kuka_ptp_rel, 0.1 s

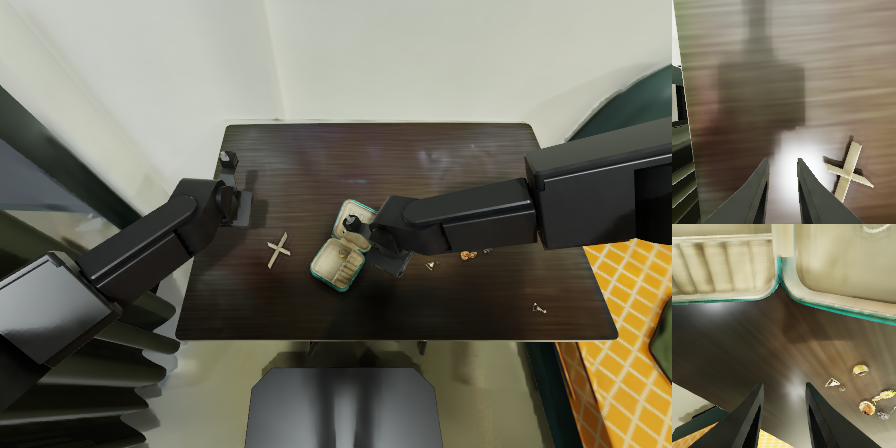R joints -60 21 113 -90 -68 -26 67, 454 -96 65, -2 -16 -99, 83 -56 8, 32. L joints 25 -34 -50 89 46 34 -59, 558 230 88, 37 -3 -93, -8 -100 0, 21. Torso joints 21. Base. Camera 221 24 637, 50 0 -87, 0 -100 0

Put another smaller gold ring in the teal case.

R: PTP_REL {A1 -0.15, A2 3.15, A3 -0.63, A4 -0.14, A5 -0.59, A6 2.36, A7 -1.87}
R: GRIP(33.8)
L: GRIP(21.8)
SET_base({forward 0.0, left 0.0, turn_left 0.07})
